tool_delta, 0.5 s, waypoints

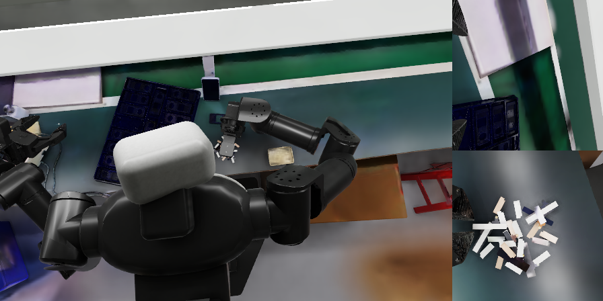R 24 1166 300, 0 100 0, -98 0 21, 12. L -582 948 300, 23 60 77, 96 -1 -28, 92. Camera 1197, 0 98 20, 100 0 0

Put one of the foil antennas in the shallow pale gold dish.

R502501514500500500499
